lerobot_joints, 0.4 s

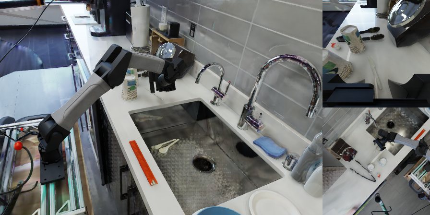R joints 18 146 125 -39 -48 -53, 511 278 42, 9 81 -58, 100 -9 2, 74. Camera 92 -619 611, 36 75 -56, 92 -39 8
{"j1.pos": 18.5, "j2.pos": 145.7, "j3.pos": 124.6, "j4.pos": -38.6, "j5.pos": -47.7, "j6.pos": -53.1, "grip.pos": 100}

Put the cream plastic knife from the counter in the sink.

{"j1.pos": 18.6, "j2.pos": 148.2, "j3.pos": 121.1, "j4.pos": -35.1, "j5.pos": -48.4, "j6.pos": -53.1, "grip.pos": 100}
